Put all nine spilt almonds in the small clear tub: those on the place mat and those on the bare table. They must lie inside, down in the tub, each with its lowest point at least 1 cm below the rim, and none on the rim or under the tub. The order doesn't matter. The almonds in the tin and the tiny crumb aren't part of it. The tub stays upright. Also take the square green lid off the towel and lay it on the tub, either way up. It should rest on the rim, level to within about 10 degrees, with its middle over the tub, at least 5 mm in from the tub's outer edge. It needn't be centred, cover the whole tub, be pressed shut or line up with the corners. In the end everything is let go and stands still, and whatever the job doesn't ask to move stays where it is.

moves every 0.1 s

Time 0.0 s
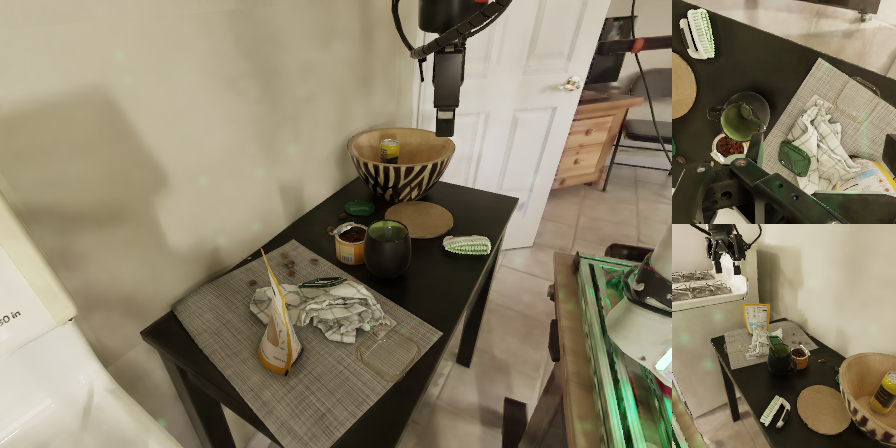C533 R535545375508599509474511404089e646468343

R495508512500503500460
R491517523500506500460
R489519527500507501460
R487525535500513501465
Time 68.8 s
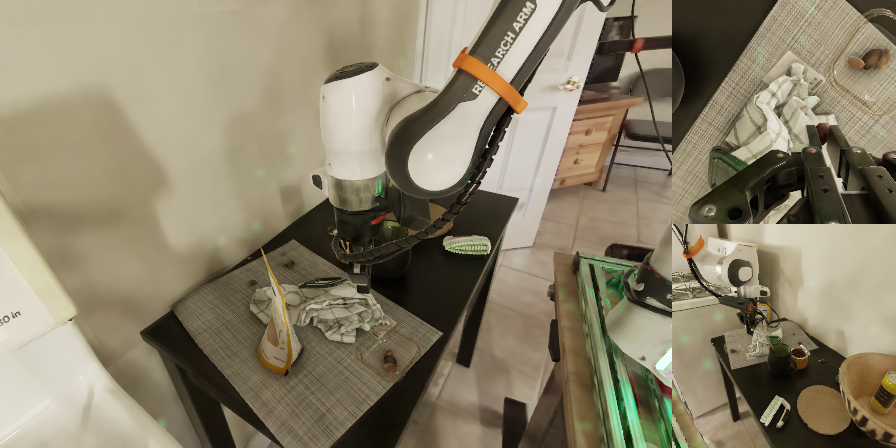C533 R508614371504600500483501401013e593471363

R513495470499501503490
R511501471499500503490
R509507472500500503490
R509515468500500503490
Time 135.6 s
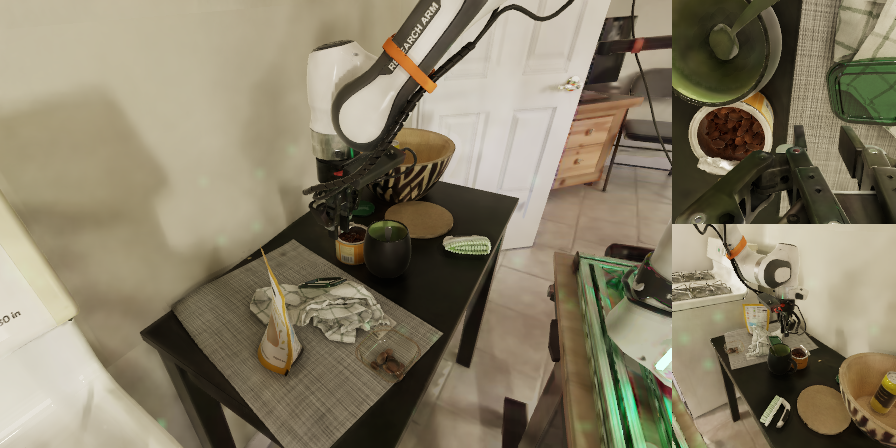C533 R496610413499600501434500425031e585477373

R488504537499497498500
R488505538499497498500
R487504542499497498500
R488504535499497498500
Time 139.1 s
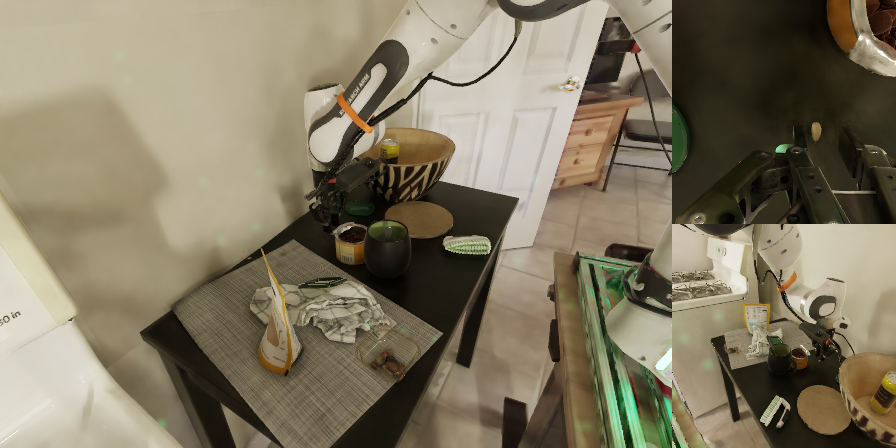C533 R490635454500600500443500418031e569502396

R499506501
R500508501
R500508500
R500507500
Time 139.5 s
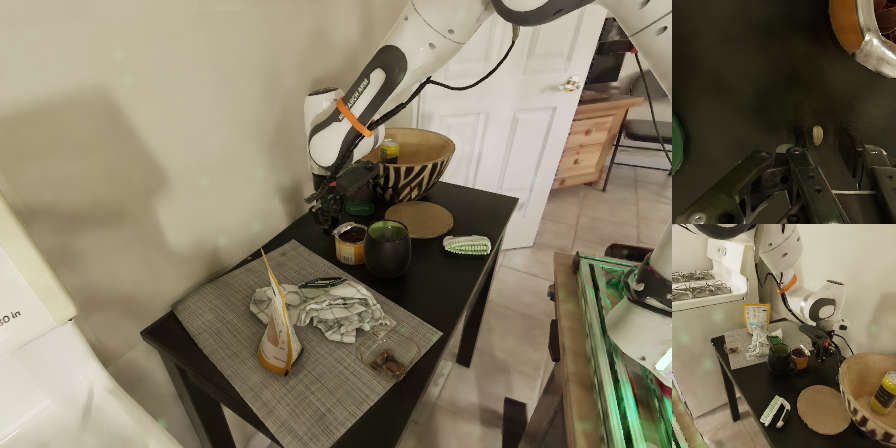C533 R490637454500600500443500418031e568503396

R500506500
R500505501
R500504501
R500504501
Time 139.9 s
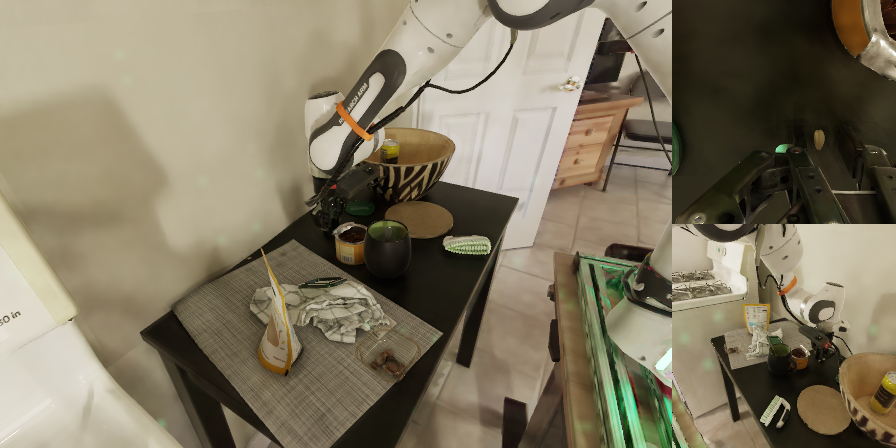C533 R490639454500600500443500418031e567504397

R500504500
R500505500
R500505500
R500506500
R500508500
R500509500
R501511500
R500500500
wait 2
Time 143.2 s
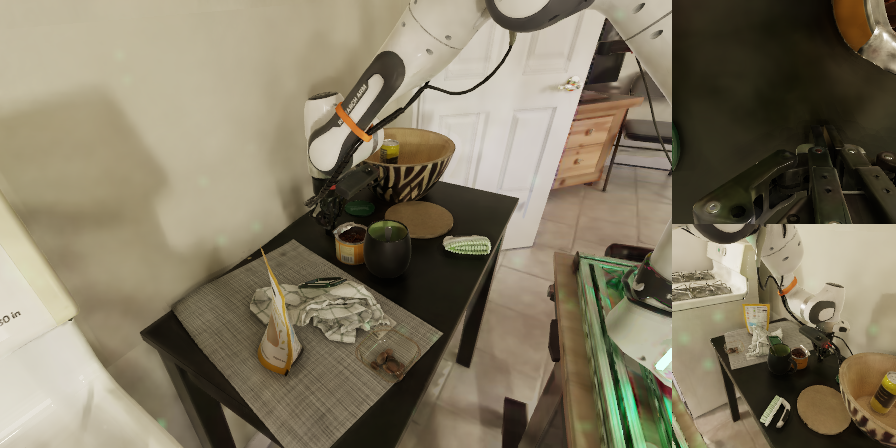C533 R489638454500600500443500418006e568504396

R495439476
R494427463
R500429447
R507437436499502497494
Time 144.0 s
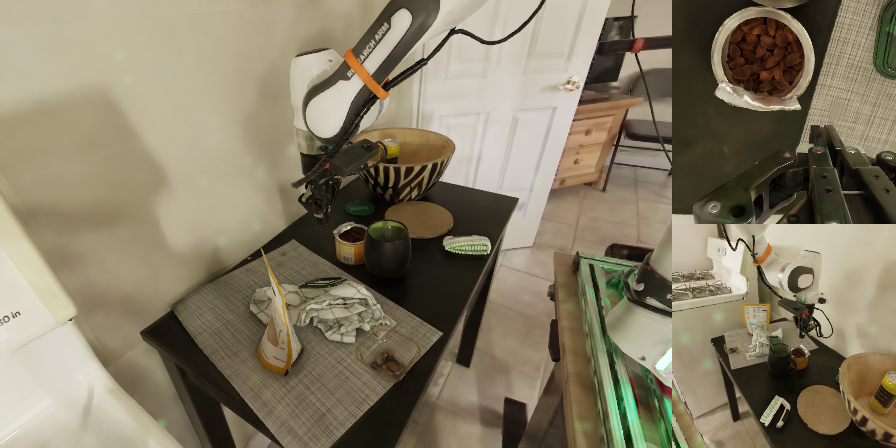C533 R488615427500600499445499416006e576485381

R521486468501503499494
R520486466501503500494
R521486460
R516486468
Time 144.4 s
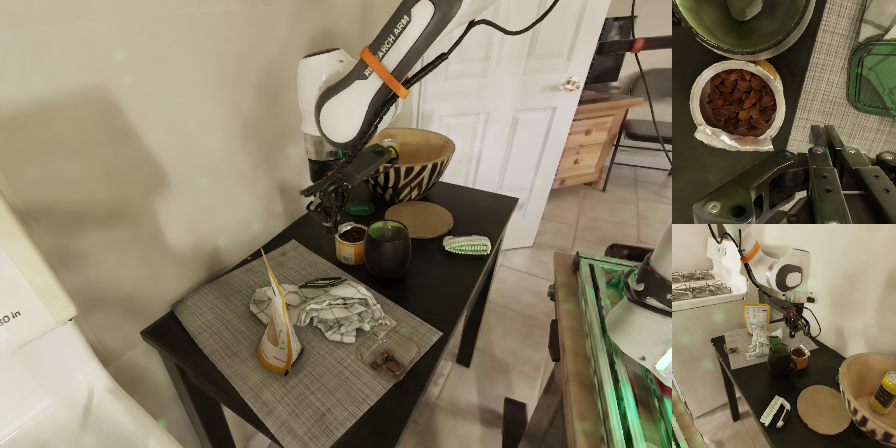C533 R493614417501600498445499416006e580480377

R517486467
R518485465502502500494
R520486460502502500494
R516486469502502500494
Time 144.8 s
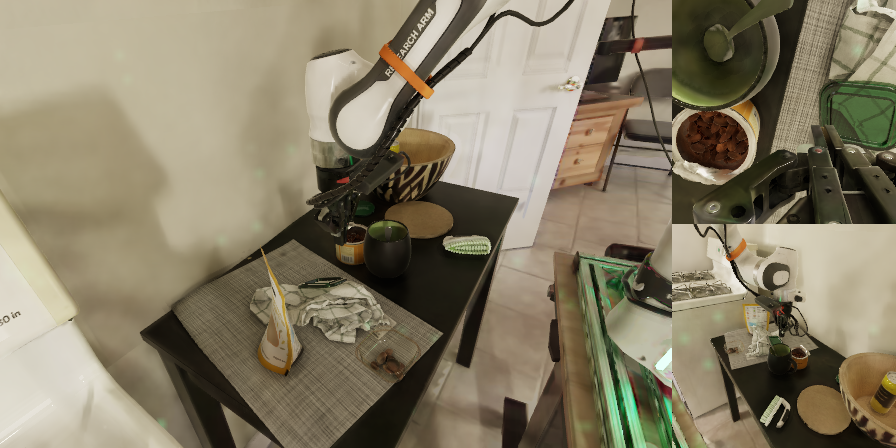C533 R497613406501600498445499416006e585477373

R516486468503502501494
R517486468503502501494
R520487463503502501494
R515487472503502501494
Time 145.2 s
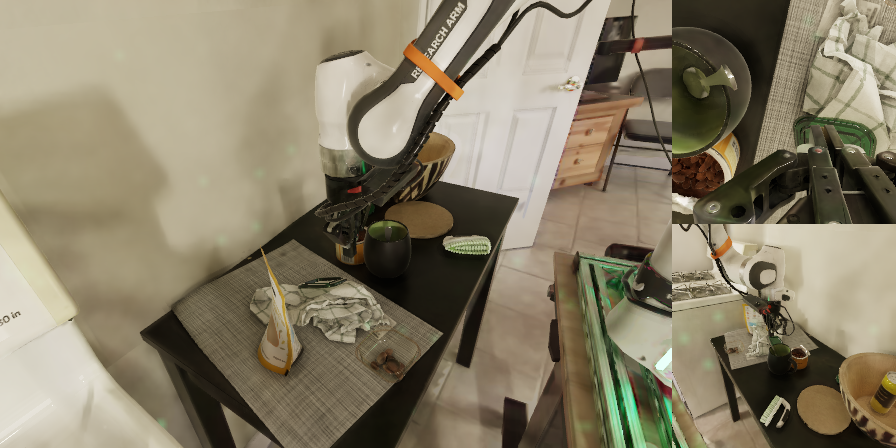C533 R502613395501600498445499417006e589473368

R516487470503502501494
R516487468503502501494
R518488463502502501494
R514489472
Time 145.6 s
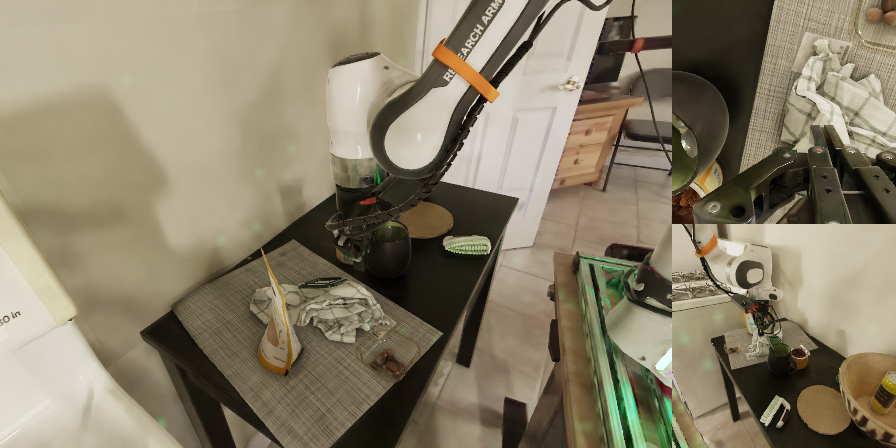C533 R507612385501600498445499417006e593471365

R514491470502502501494
R513494468502502501494
R514497462502502501494
R510496470502502501494
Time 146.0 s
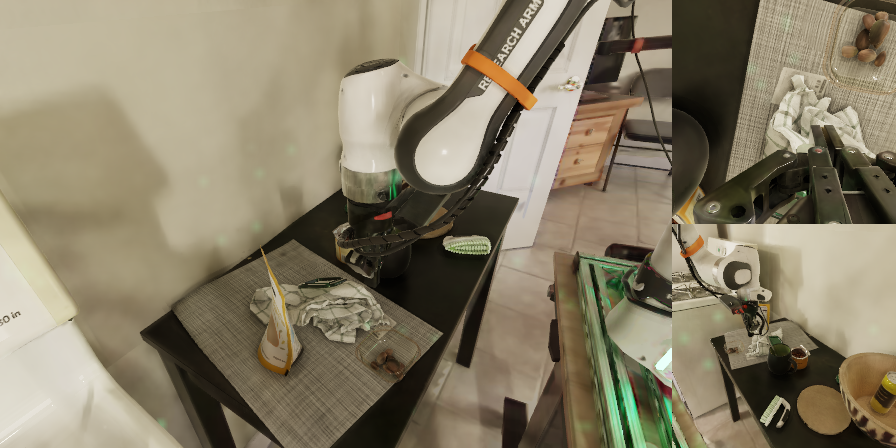C533 R511613374501600498445499416006e596469361

R507501470502502501494
R504507471502502501494
R503514467502502501494
R498523470502502501494
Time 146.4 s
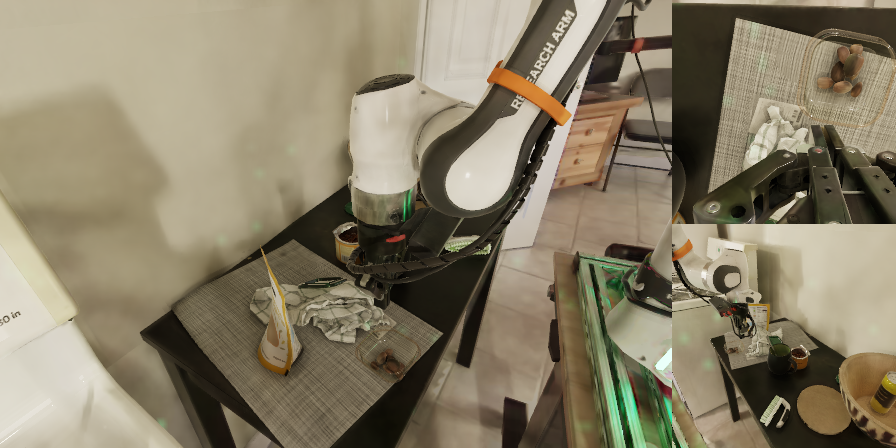C533 R514617364501600498445499417006e596470360

R494530477
R491532485
R489530490
R488522494
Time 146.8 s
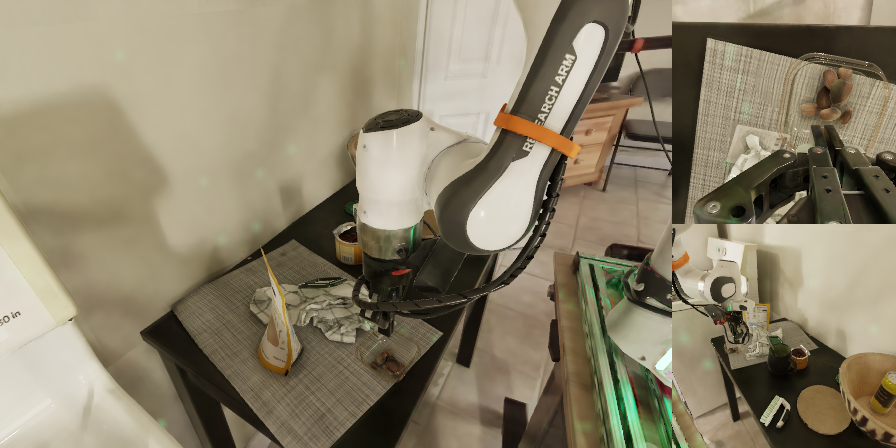C533 R515626359501600498445499417006e589472360

R487517497
R485513500
R485511502
R486508502
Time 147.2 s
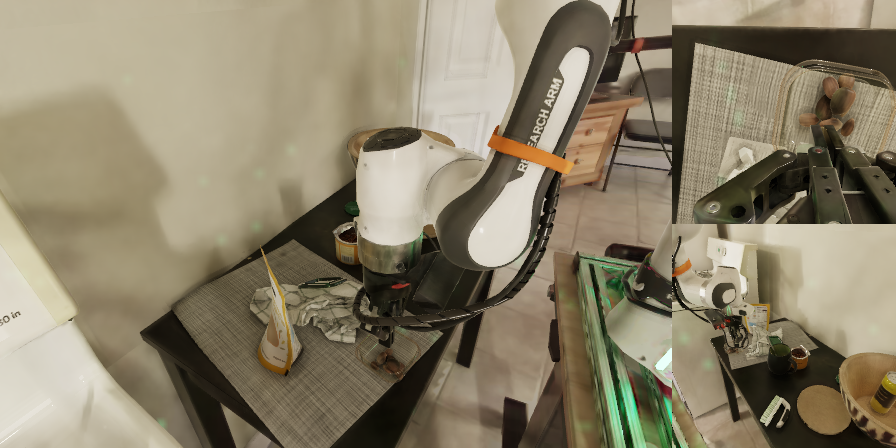C533 R515630358501600498444499417006e585474361

R489506502
R492504502
R495502502
R497502502
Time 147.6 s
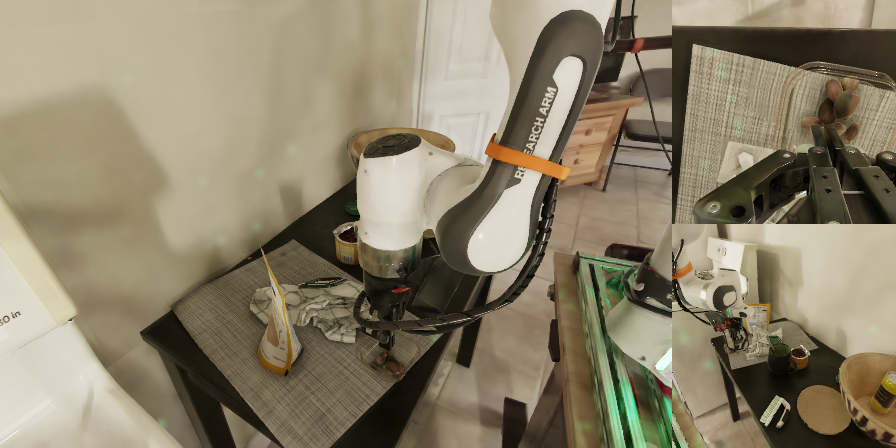C533 R516632358501600498444499417006e583475361

R497501502
R497500502
R495499502
R494499501
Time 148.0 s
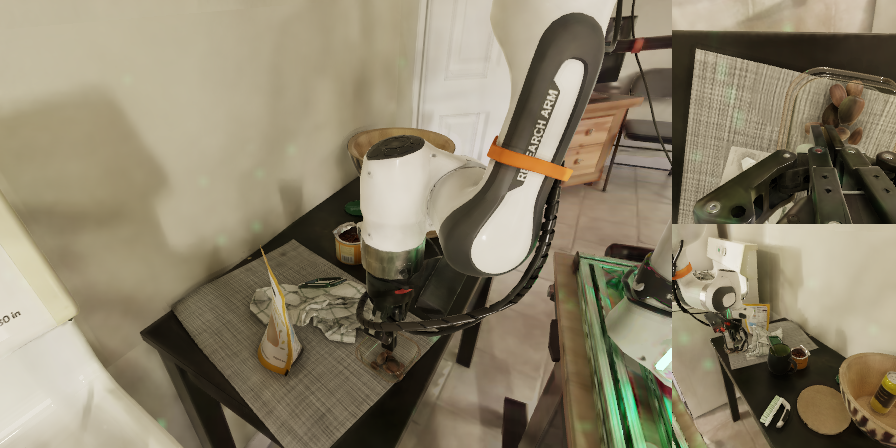C533 R517633358501600498444499417006e583475361

R493498501
R493498501
R493498501
R494498501
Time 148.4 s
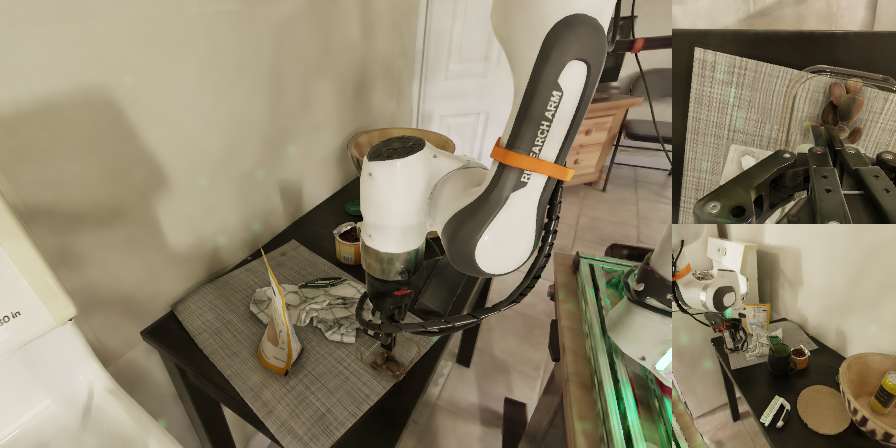C533 R516633358501600499444500417006e583475361

R495499501
R496500501
hold
hold
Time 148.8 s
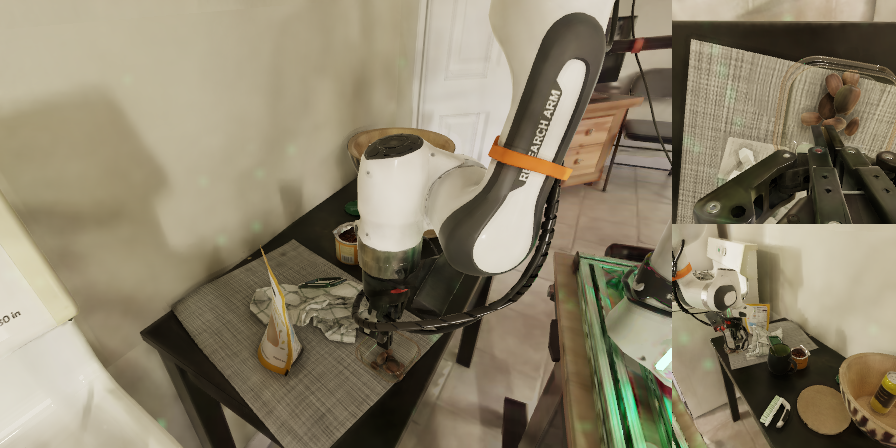C533 R515632358500600500444499417006e583475361

hold
hold
hold
hold
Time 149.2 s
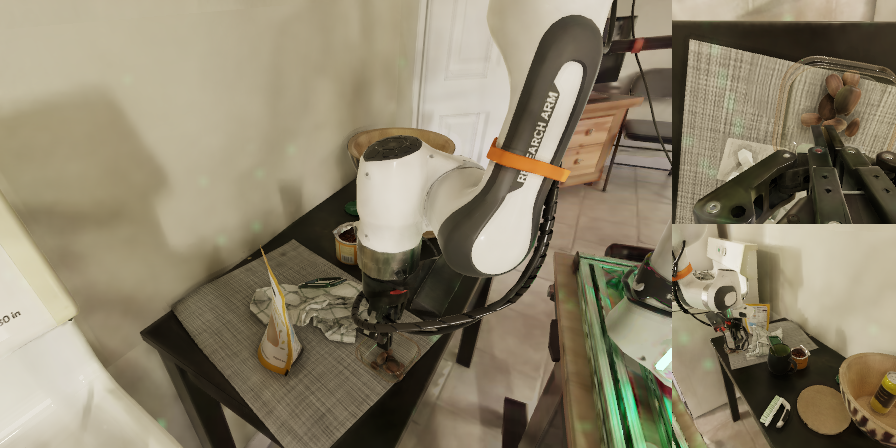C533 R514633358500600499443499418006e583476361

R501499500500499499514
R501499500500499499510
R504483500500499500509
R506467500
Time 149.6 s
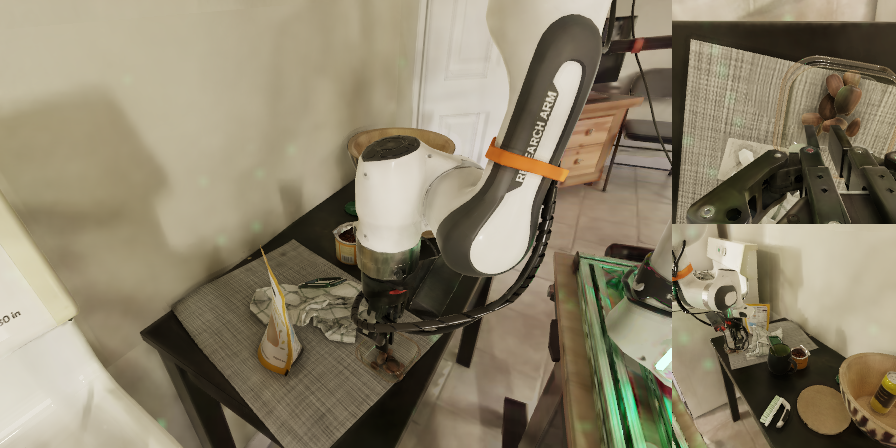C533 R514632358501600500444500417016e583475361

R506468500
R506472500
R508481501
R510490501
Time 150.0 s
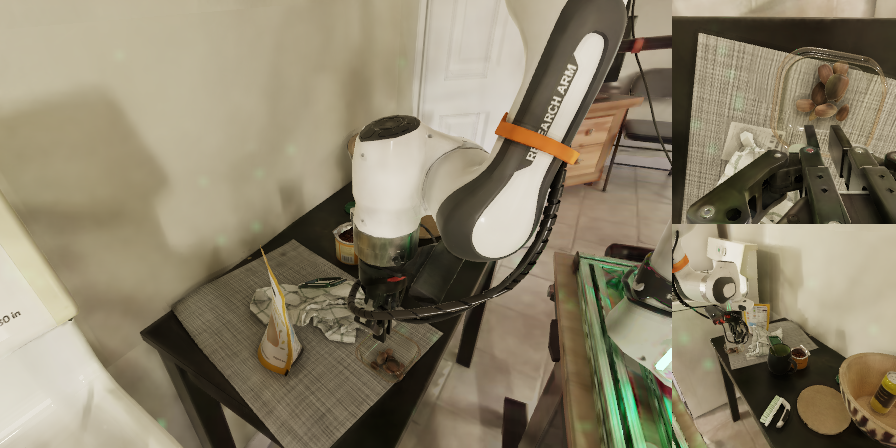C533 R514626358500600501444501417016e588473359

R511494501
R509496501
R505496501
R502496500
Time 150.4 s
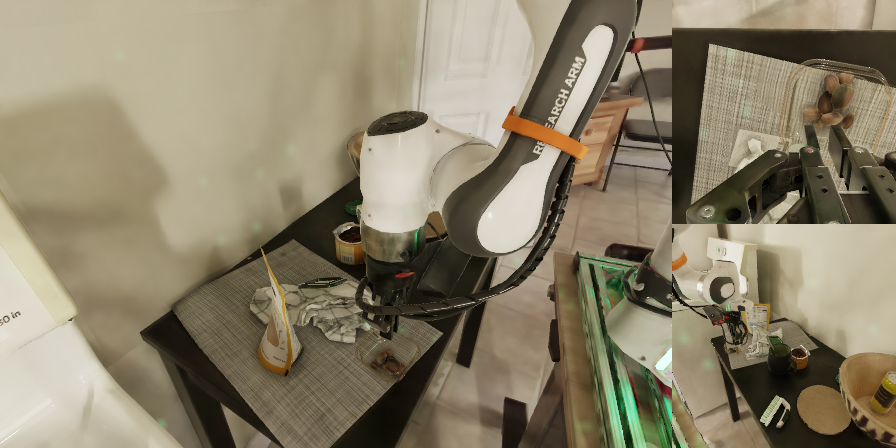C533 R516625359501600499444500417016e590472359

R499498499
R498499499
R498501499
R498501500
R498502500
R498502500
R498502500
R498502500
R498502500
R498501500
R498501500
R498501500
R498502500
R498501500
R498501500
R498501500
hold
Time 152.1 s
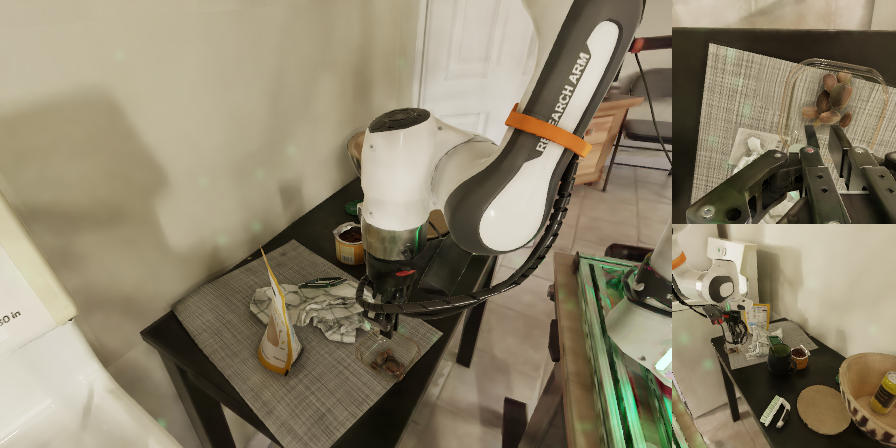C533 R516624358500600499444500417016e591471359

hold
hold
hold
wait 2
R494481509495500500510
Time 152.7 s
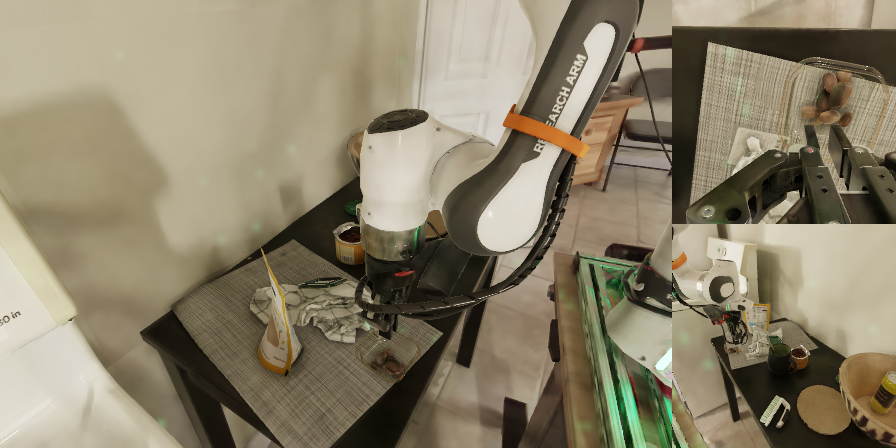C533 R516625358500600499444500417016e591472359

R488461517490498500510
R482455527487497499508
R479454532486496500500
R479460532486495500500
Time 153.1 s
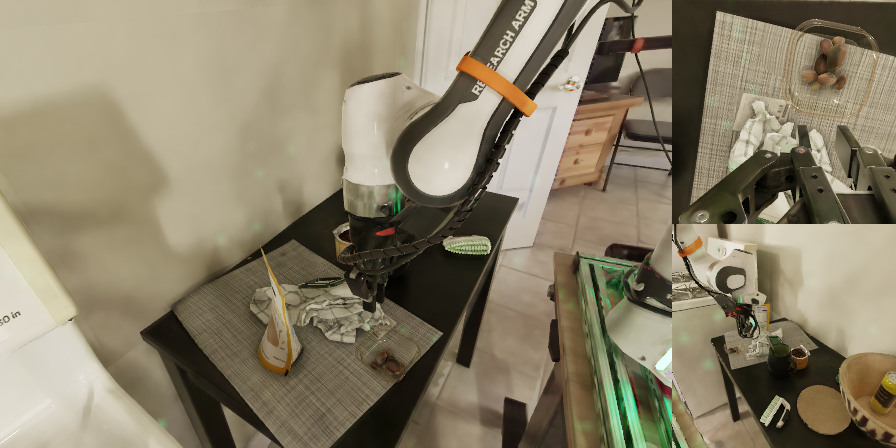C533 R509614367500599486444489418026e594470362

R478473530485495499500
R476483531485494499500
R472491532484495499500
R469499533484495499500
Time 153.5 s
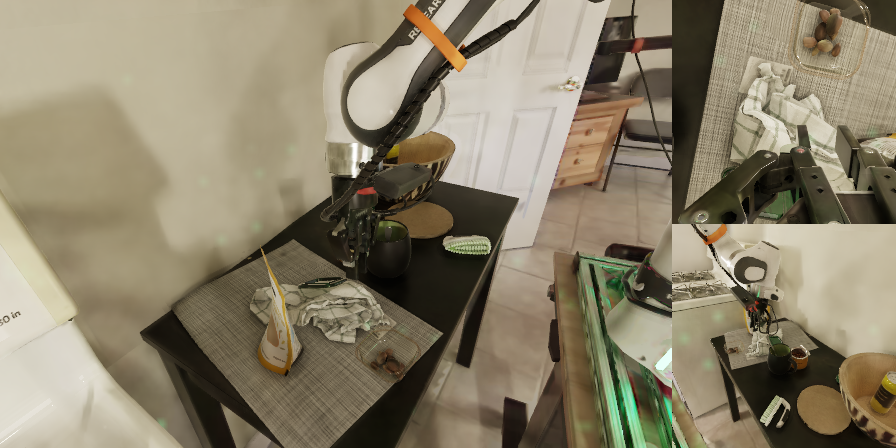C533 R504608376500597475447478418026e594471366

R466504534483495498500
R465506534483495498500
R463508534483495499500
R464509532484496499500
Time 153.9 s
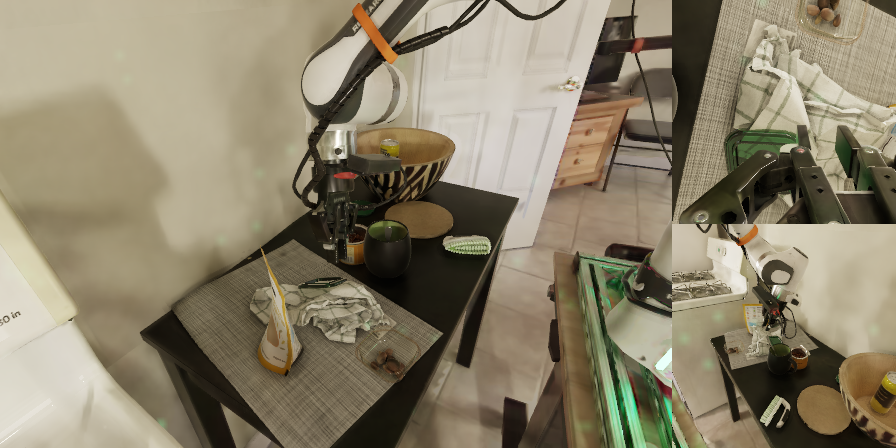C533 R494608388502591459450465421026e583479377

R466509529485496499500
R471508523487496499500
R476511514489497499500
R482513506492497499500
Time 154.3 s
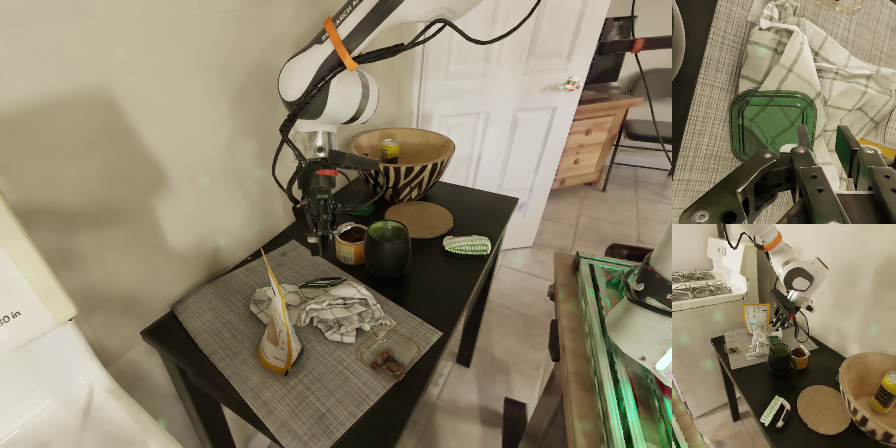C533 R487611395503586450452457424026e576487385

R486514500494498499500
R489512498495498499500
R492508497495498500500
R493506497496498500500
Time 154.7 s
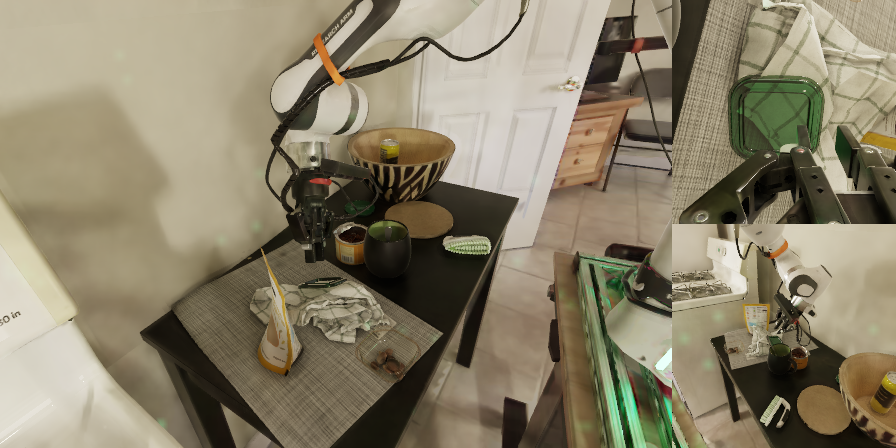C533 R484616396504584446452454425026e572493389

R494505497496498500500
R494504497496499500500
R495504497496499500500
R497502497497499499500
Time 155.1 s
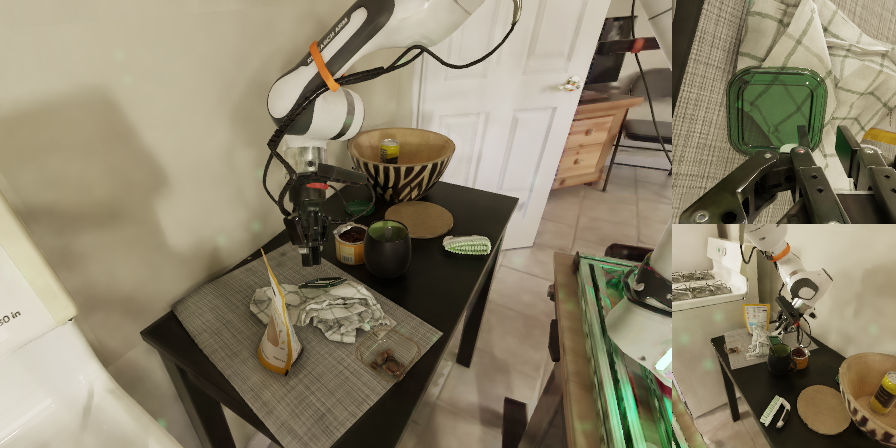C533 R482619397504583445453453426026e570496390

R498500497497499499500
R499497497
R500496497
R501496497
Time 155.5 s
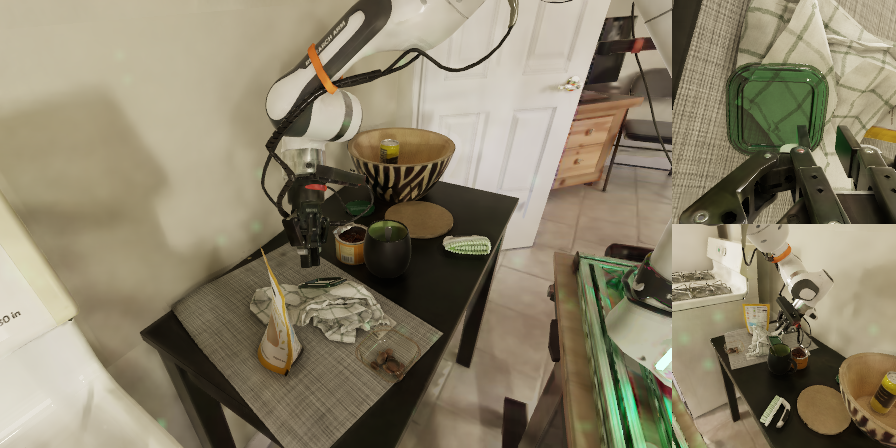C533 R482619397504583444453453426026e569497390

R501496497
R501497497
R501498498
hold
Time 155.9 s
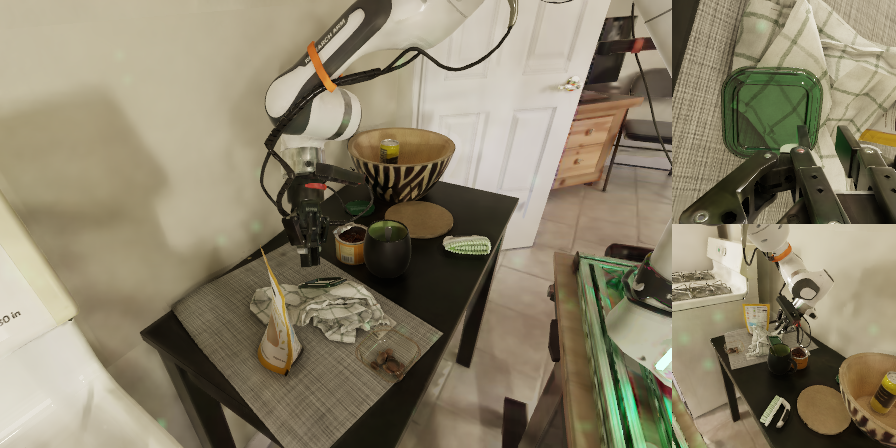C533 R482618396505582443453452426026e569497390

hold
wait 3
R500506495
R501511490501500499500
R501515487501500498500
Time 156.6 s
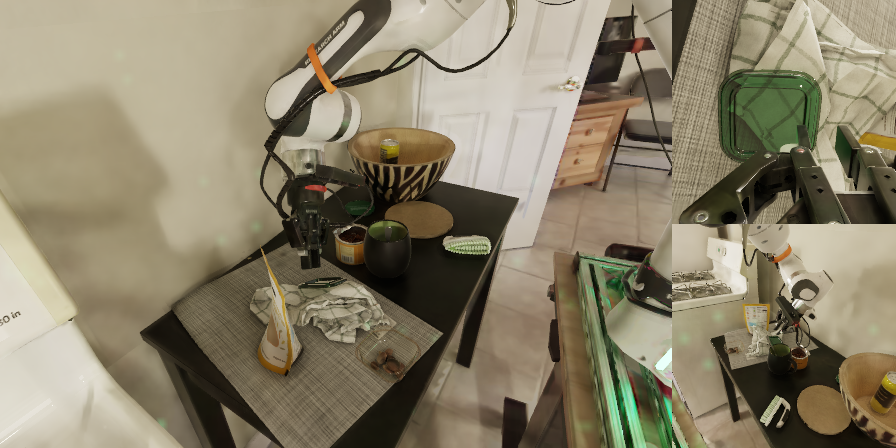C533 R482619394505581442453451427026e569497391

R502516487502501498500
R501516489503501498500
R501512492504502498500
R500509495504502499500
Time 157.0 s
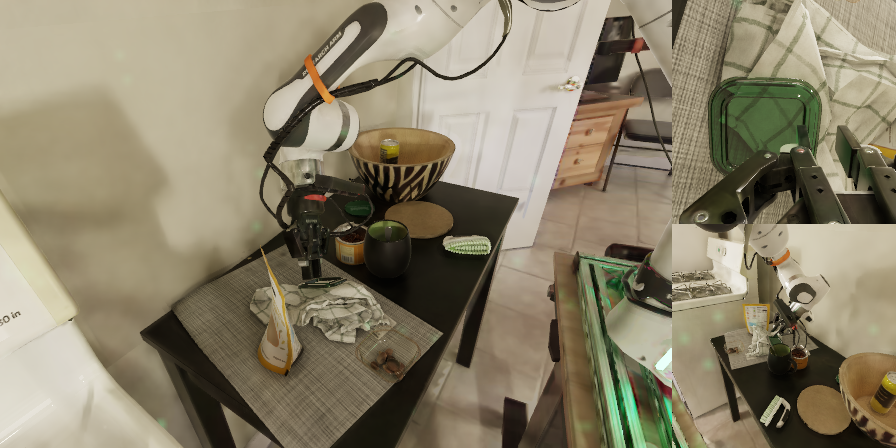C533 R482622391507581441453451427026e568499391

R500506498504502499500
R500504500504502499500
R501504500504503499500
R501504500504503499500
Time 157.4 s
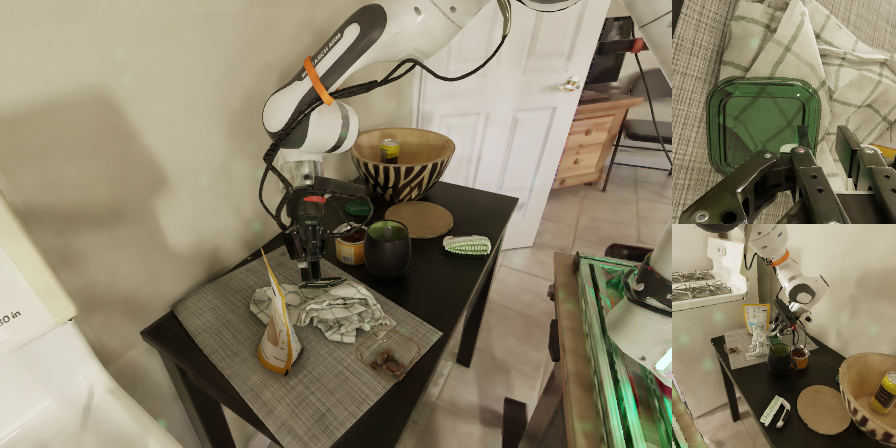C533 R482623391507581442452451427026e567499391

R501504500504502499500
R503505499
R503505499
R504503500
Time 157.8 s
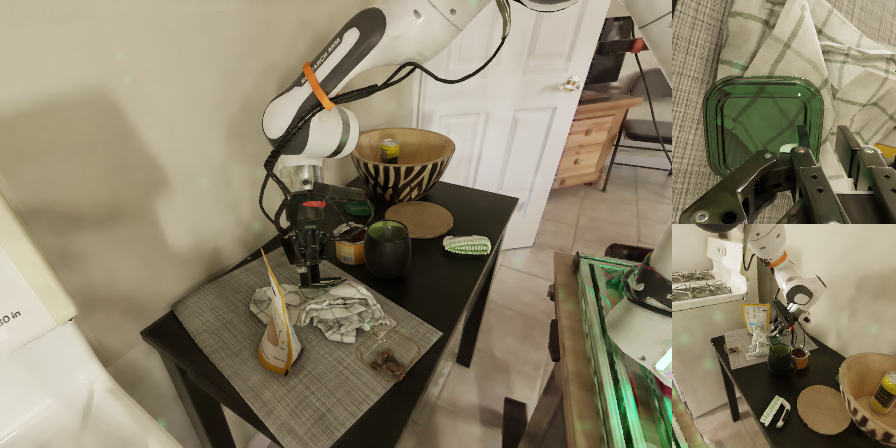C533 R482625390506582443451453427026e567499390

R504504501
R503505501
R503505501
R502503501
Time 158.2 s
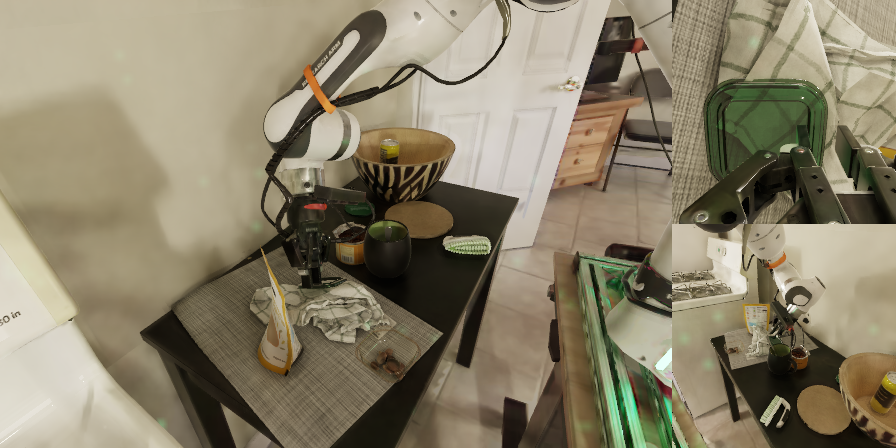C533 R482626389506582444451454426026e567499390

R501502501
R501501502
R501501502
R501501502500499500474
